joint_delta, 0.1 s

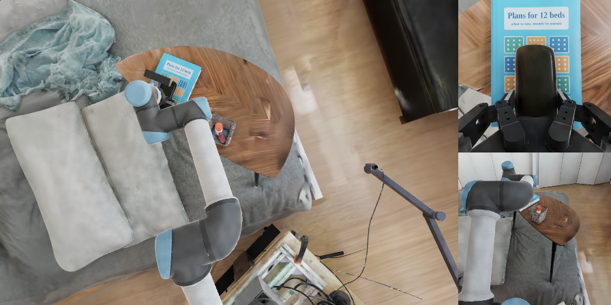R joints -207 -31 50 -119 -98 40, 824 -309 38, 9 -20 -98, -93 -38 0, 59. Camera 401 -231 1361, 8 -8 -99, -71 -70 0

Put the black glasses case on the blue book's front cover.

R499505500499500499526
